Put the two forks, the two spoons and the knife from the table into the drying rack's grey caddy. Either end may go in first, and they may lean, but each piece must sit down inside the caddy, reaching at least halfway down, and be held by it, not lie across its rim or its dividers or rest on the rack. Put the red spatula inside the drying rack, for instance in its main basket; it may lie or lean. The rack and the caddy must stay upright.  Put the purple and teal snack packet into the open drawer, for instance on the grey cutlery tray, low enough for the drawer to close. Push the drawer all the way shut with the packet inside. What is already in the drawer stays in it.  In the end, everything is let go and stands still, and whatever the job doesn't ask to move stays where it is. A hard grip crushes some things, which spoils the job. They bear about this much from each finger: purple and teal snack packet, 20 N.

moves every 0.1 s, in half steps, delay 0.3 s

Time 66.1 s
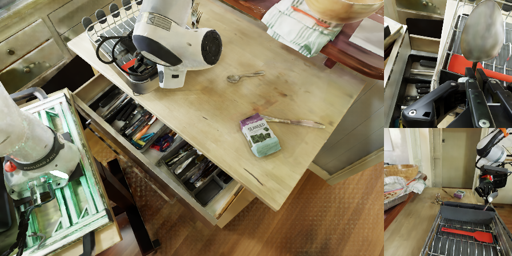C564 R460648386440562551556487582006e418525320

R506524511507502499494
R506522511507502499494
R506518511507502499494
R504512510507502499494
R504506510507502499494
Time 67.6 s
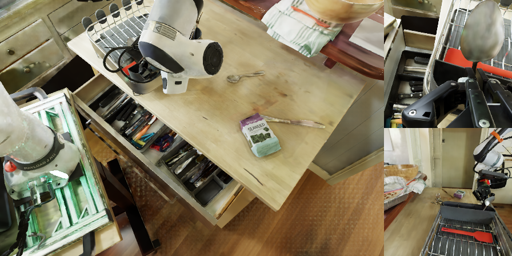C564 R462654387441560554557483581006e422527324

R496500498
hold
hold
hold
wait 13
R500500500500500500523
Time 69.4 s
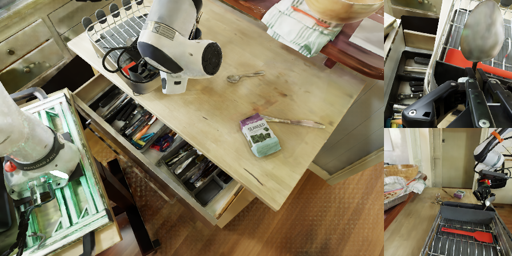C564 R462654387441561554557483581006e422527324

R500500500500500500523
R500500500500500500522
R500500500500500500513
R500500500499500502505
hold
hold
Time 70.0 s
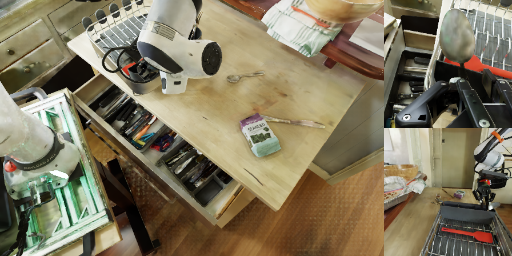C564 R462654387441561554557483581024e422526323

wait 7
R518482484
R536464466
R560452456498496495500
R578444450496494490500
R561454463496494490500
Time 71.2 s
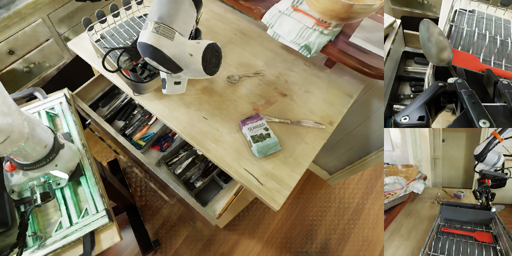C564 R462653387441560554557483581028e422526323

R567464474495490487500
R574474479493486482500
R580480482491486481500
R592490489491484476500
R601502493489482474500
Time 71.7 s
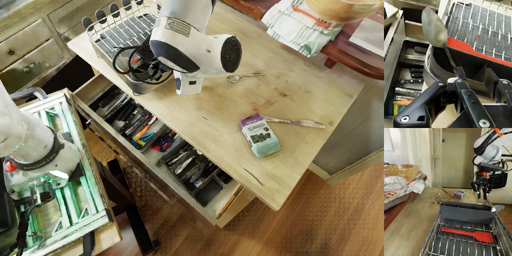C564 R474646380444564552554480582028e422526321

R608512496488482471500
R612526502487480469500
R613534511488476467500
R608536518487476469500
R606542526488474467500
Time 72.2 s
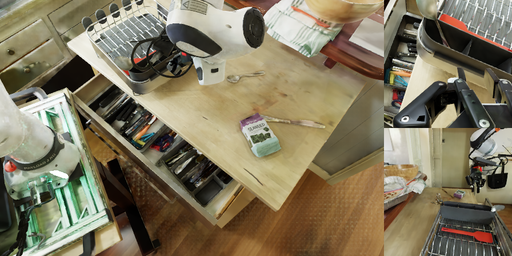C564 R486643379450573546546477586028e423527322

R607546530488474467500
R602546531488476467500
R600548536489474465500
R598552540489474465500
R588548538490476467500
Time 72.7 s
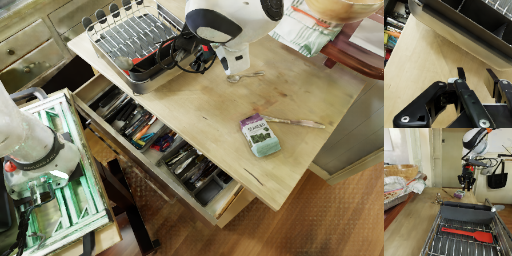C564 R505647382462585536532476591028e430531329

R588550540489474465500
R591554541490474463500
R579546538490476467500
R580550541488476467500
R584552542488474462500
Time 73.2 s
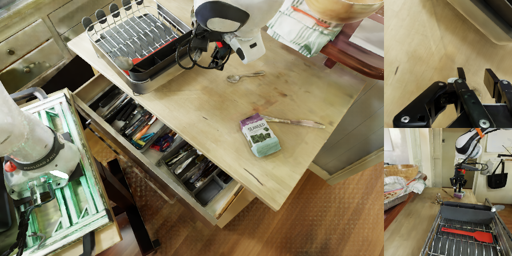C564 R520655388476593527518477596028e435535336

R574546536490476467500
R575550538490474467500
R579554540490472463500
R568544533491476470500
R569550538488474467500
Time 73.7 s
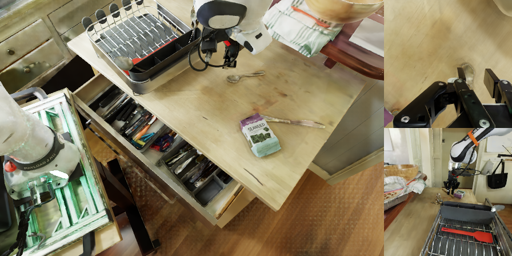C564 R531662394493598520504481598028e439540343

R570552539489474465500
R562544533492476468500
R557546531491478470500
R552542526490478472500
R550538526491478475500
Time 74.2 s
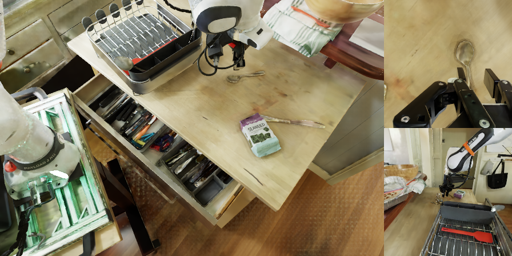C564 R542670399510599514491487599028e441546349

R544534523491480476500
R536524518493484482500
R530522515494484484500
R528520512494484484500
R526520511494484484500
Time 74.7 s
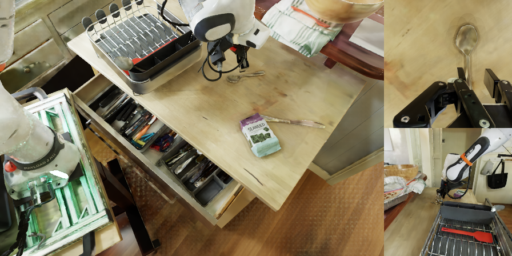C564 R548677402522597512482493598028e443551354

R524522510494484484500
R522524509494486484500
R520524509494486484500
R517518507493488486500
R513514505493488491500
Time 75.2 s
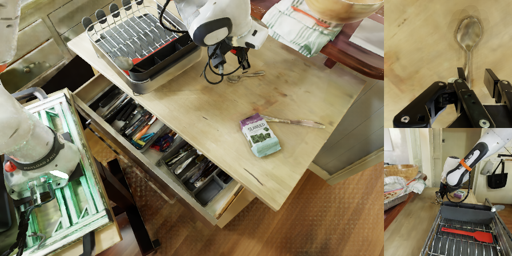C564 R550679404529595511477496597028e444554357

R511508505494490493500
R511504505496490494500
R512502503498492495500
R511502505498492495500
R507504503497492497500
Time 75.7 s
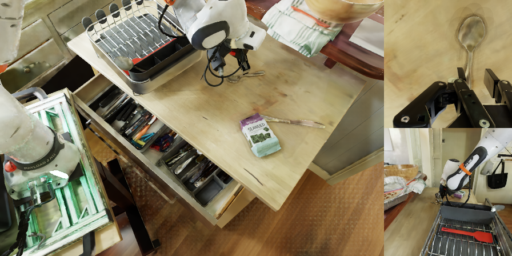C564 R551682404532594510475498597028e444556359

R506504502497494497500
R506504502
R506502502
R504500502
hold
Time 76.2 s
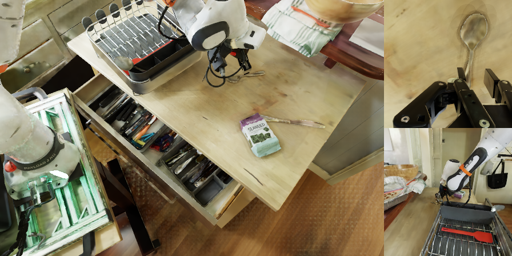C564 R552682404534594510472500596028e444557359

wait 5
R500518500
R500532500
R501542503
R503536503
R503532508
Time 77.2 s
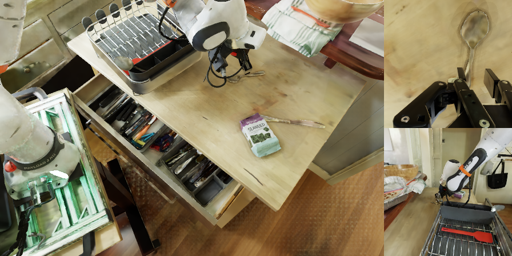C564 R553683404534593510471501596028e445558359

R502528510
R502524510
R502522510506500502500
R502522510506502502500
R503522508506502501500
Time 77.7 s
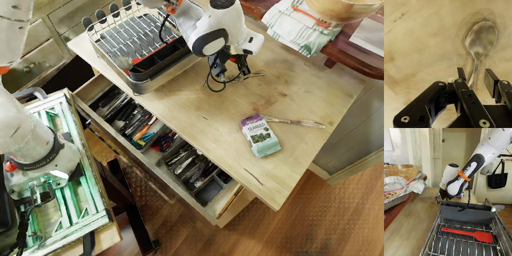C564 R553689404535594508471503596028e446561361

R503520508
R501516509
R501510509
R500504511506500502500
R500502511506500502500
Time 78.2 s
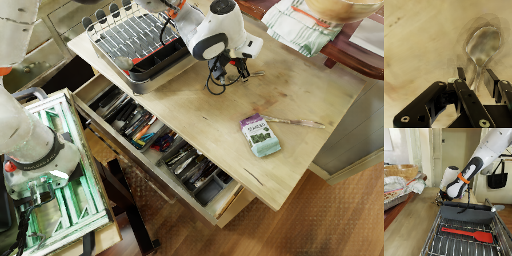C564 R553692404535593508471502596028e448564361

R501500507
hold
hold
hold
R497500503
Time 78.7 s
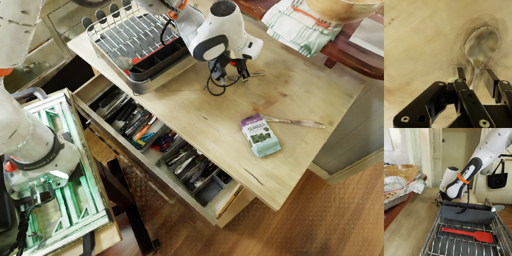C564 R553693405534593510471501596028e449564361

hold
hold
hold
hold
R499500497500500500472
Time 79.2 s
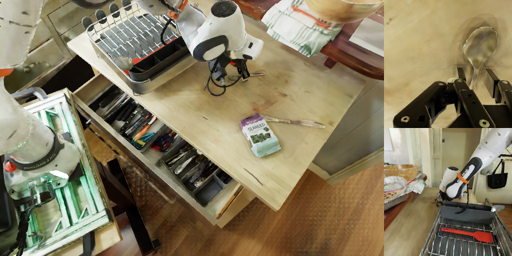C564 R553693405534594511471500596028e449564360

R498500499500500500472
R498500499500500500474
R498500499500500500483
R498500499500500500492
R498500499500500500492
R498500499500500500492
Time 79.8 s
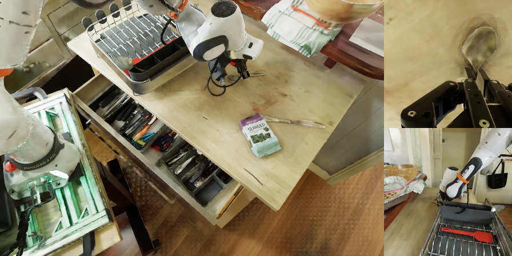C564 R553693405534594511471500596008e449564361

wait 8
R499486497
R499472497
R499450497
R497432497
R494440493
R489456489
R486476487496500505492
R485488485494500504492
R487492486494500504492
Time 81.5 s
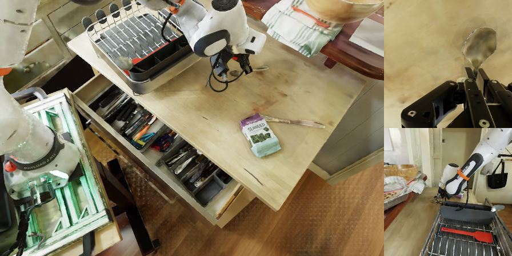C564 R555687407536593513471498596008e448562359

R488492486494500504492
R491490490
R494490493
R497494497
hold
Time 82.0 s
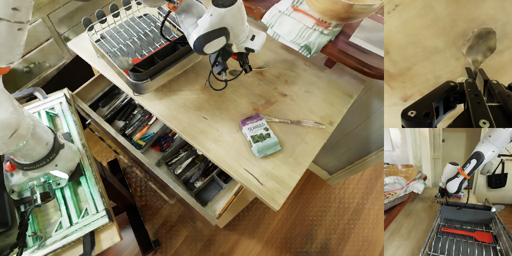C564 R554686405534593511470499596008e447560359

hold
hold
hold
hold
hold
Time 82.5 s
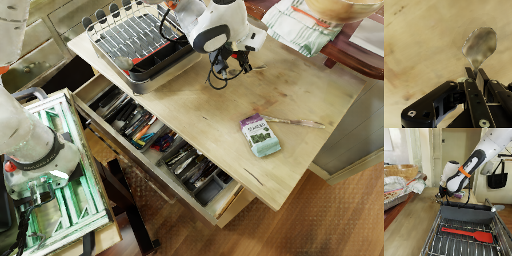C564 R553684405534594510470500595008e446558359

hold
hold
hold
hold
hold
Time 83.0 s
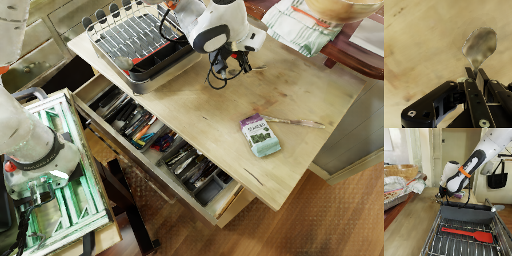C564 R553684405534594510471500596008e446558358

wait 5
R496470500501502503492
R487440499501504507492
R460404496502508516492
R434376491503510523492
R402366484506514533492
R376368475508516538492
R394408472505512530492
R384418470506514533492
R374424470506516537492
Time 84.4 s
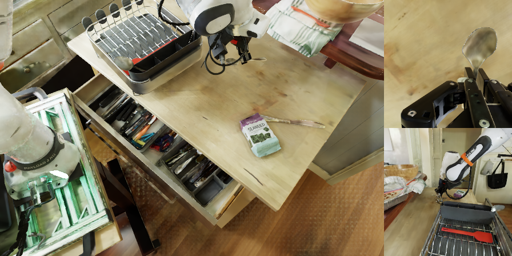C564 R547670406524596510477496597008e441550354

R358422470507520544492
R347412472508522547492
R354416475510522543492
R364424481511520540492
R372434484510518537492
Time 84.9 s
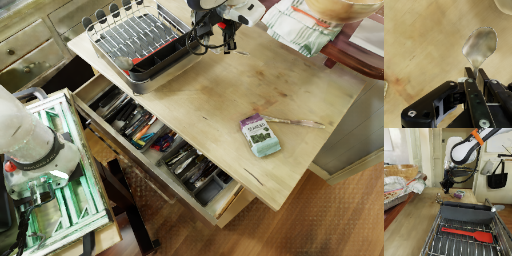C564 R529655402504599510489490599008e432538344

R404456491511512526492
R405458492511512526492
R401458493510514528492
R390452492510516533492
R413458495511512524492
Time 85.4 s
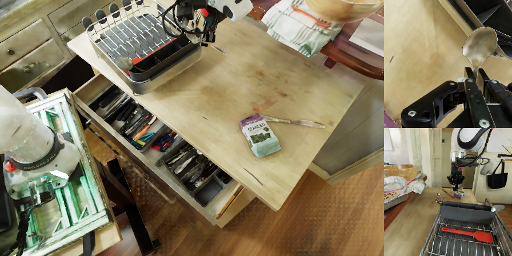C564 R510644398485598513502487599008e425530335

R409456494511514524492
R403454493512514529492
R391452490512516533492
R387450489513518536492
R386448486513520536492
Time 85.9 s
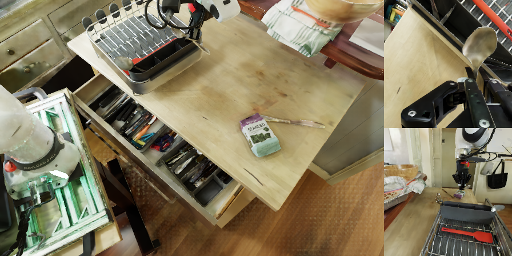C564 R497639396472594516512486598008e421527329

R393450487512520533492
R391452486513520536492
R386454486514522539492
R408462491513518531492
R421470492512516527492
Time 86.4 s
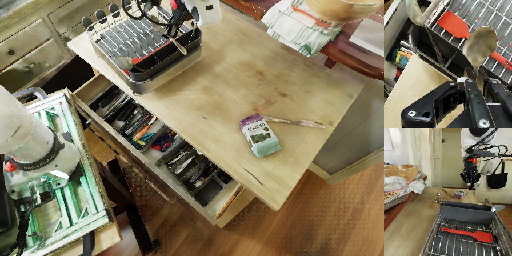C564 R481632394456587522524488596008e416525323

R429472494511516526492
R434478496512516527492
R441482496512516529492
R455494498511514526492
R467504501509514524492
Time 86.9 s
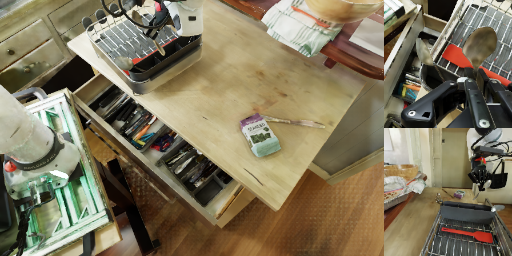C564 R468629391444577529535490593008e412523317

R481528503510510517492
R494550504508508512492
R502566505508504508492
R508570506509502504492
R509566508510502502492
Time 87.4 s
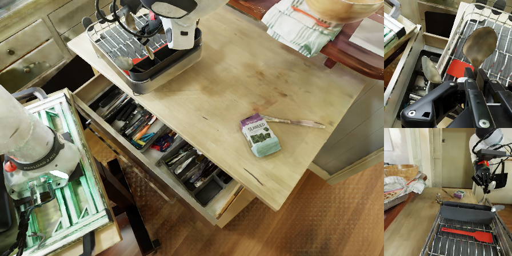C564 R462631390437570535543494590008e413524317

R509546508511502500492
R509536510511502500492
R509526510512502498492
R509522510512502498492
R507520509512502498492
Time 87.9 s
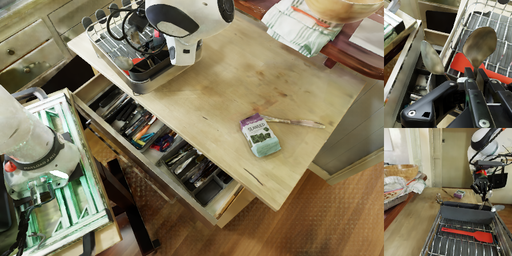C564 R463643389436568535544496590008e419525323

R507520509511502500492
R506518511511502500492
R506518511511502500492
R508518512510502498492
R508512512510502498492
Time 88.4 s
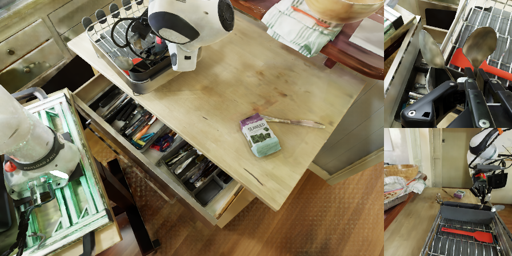C564 R463648389436568535544496590008e421527326

R508506512510502498492
R505502513512500498492
R505498513512500498492
R505498513510502498492
R504498510507502499492
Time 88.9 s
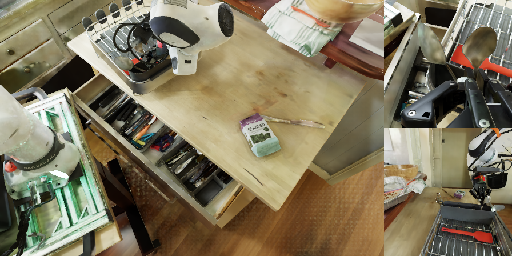C564 R464650388436568535544496590008e422527327

R501500507
R500500504
hold
hold
hold
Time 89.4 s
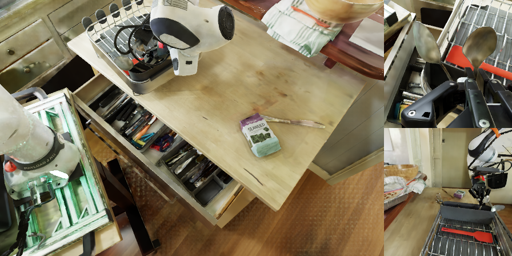C564 R465650390436567538545492589008e423527328

hold
hold
hold
R498500499500500500525
R498500499500500500525
R498500499500500500525
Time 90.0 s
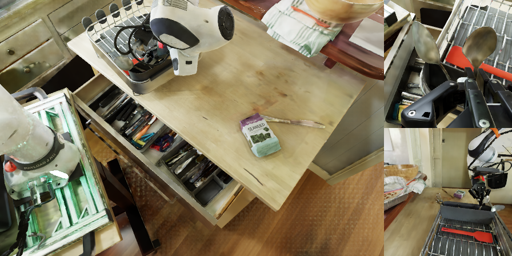C564 R465650390436567538544491589008e423528328

R498500499500500500516
R498500499500500500507
hold
hold
hold
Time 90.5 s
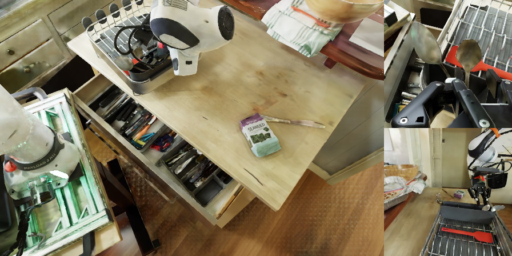C564 R465650390436567538544491589033e423528328

hold
hold
hold
hold
hold
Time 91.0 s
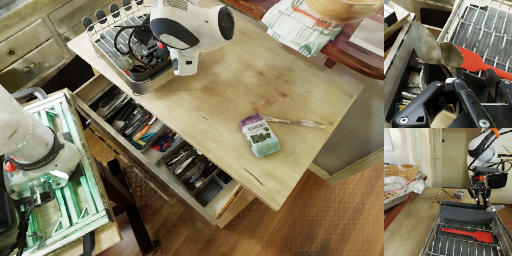C564 R465650390436567538544491589032e423528327

hold
R521478487
R543456475
R568444464498498495500
R582438455497496492500
R573446457494496493500
R574460460491494490500
R578472459488494486500
R587480459487492484500
R571486467488494488500
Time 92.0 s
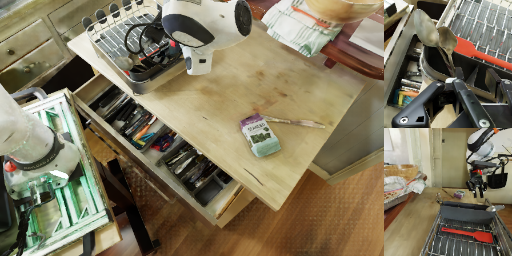C564 R476644385440570539545488589032e424527326

R577496468487494486500
R586508467486494483500
R600514464483492478500
R582512470486494483500
R584516471486492481500
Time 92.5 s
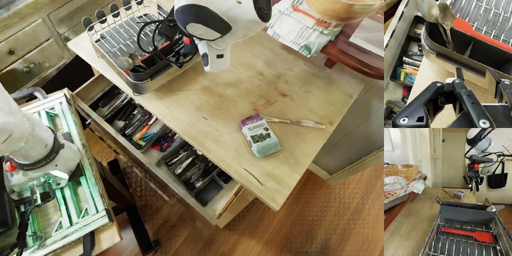C564 R488641380447577536542487590032e425528325

R591518469485492478500
R604520466483492473500
R584516471484492480500
R586518471485492478500
R593520470484490476500
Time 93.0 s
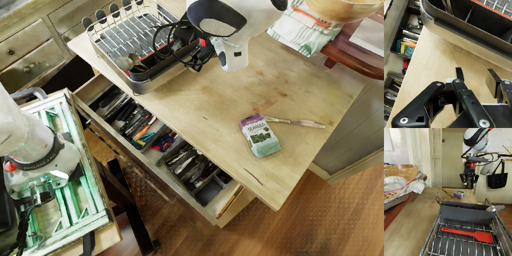C564 R502643376457585530539487591032e428529327

R604522466483490473500
R583518473485492478500
R586520471485492478500
R592520472484492476500
R605522469482490471500
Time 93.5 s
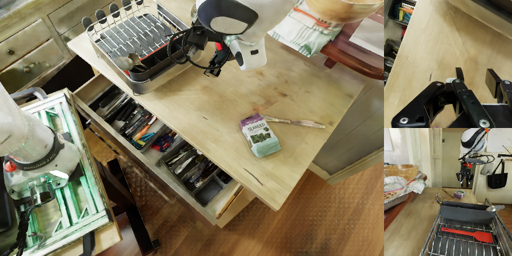C564 R516646373470592524535488593032e431532330

R585518473483492478500
R585520473484492476500
R592520474483492473500
R604522470482490471500
R582516476485492478500
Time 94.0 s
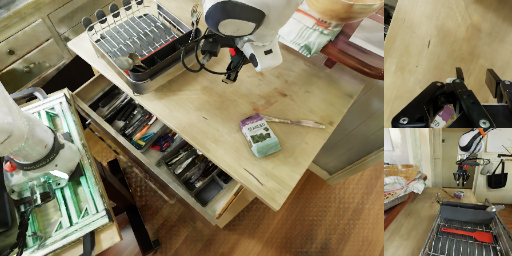C564 R529650369483597518532488594032e434534333

R586520478483492478500
R593522475482490475500
R605526473482490471500
R586522478483492478500
R586526478483492478500
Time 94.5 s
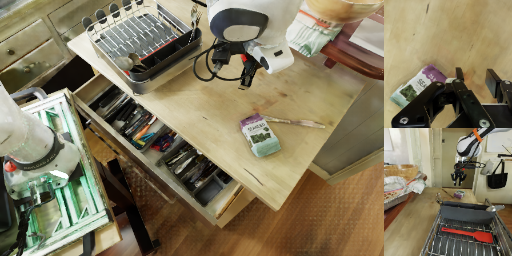C564 R543654366499599511528490596032e438537336

R593528476483492478500
R604532475483492473500
R586526478485492478500
R585534480484492480500
R588540481483492480500
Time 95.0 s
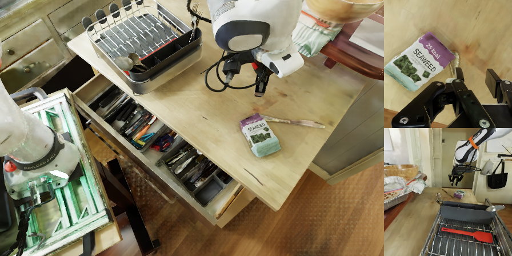C564 R557659363514599505524492597032e443542340

R597546481482490475500
R581536484484492480500
R580546486486492483500
R576546489487492484500
R578546490487492484500
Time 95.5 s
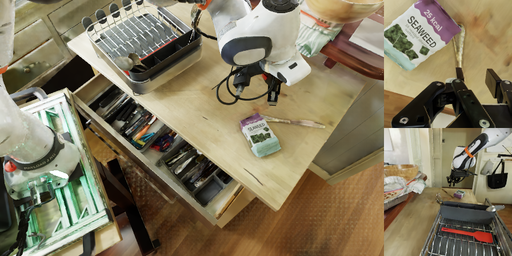C564 R569666359526596500522494597032e449549344

R571544491489492485500
R555530498491492490500
R546526504492492492500
R540520508494492493500
R535518509496494494500
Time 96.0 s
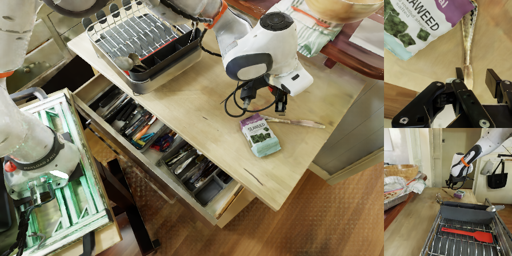C564 R579675356535594495521497598032e455558347

R532518507496494494500
R530518506495494496500
R530516506495494496500
R529516508495494496500
R529516508496494494500
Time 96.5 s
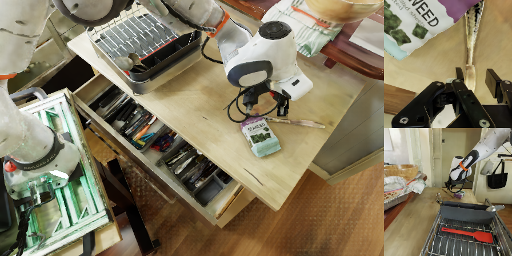C564 R582680355537593494520499598032e458563348

R527510509498494495500
R525506508497494497500
R522500509
R522496509
R519496510
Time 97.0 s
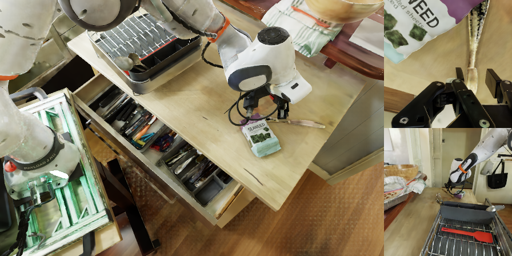C564 R583684355538592493519499598032e460566349

R518496510
R516498509
R511500505
R506502502
R501502498
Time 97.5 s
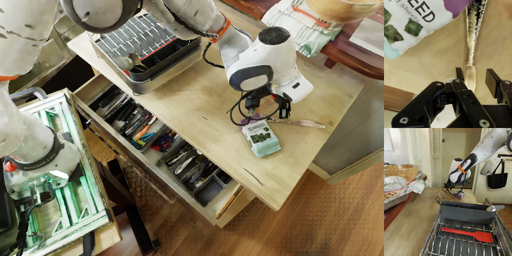C564 R585683356540592493518499598032e460567349

hold
R496498498
R496498500
R496498500
R496498500
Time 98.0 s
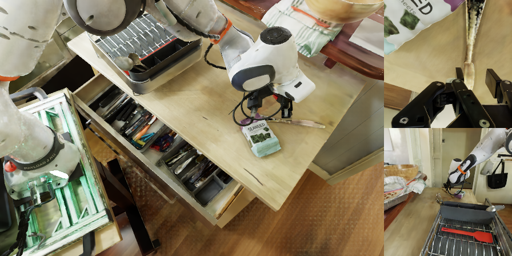C564 R587684356540591493517500599032e461568349

R496498500
R496498500
R496498500
R496498500
R496498500
R496498500
R496498500
R496496500
R496496500
R496498500
R496498500
R496498500
R496500498
R499518497
R502532496500496500500
R506542496
R511536494
R518536493
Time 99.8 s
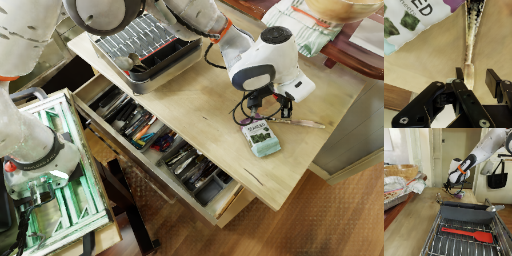C564 R586684356539592493517500599032e461568348

R521536496501496494500
R522534499501496494500
R524536499499496493500
R525534498499498493500
R527534498499498493500
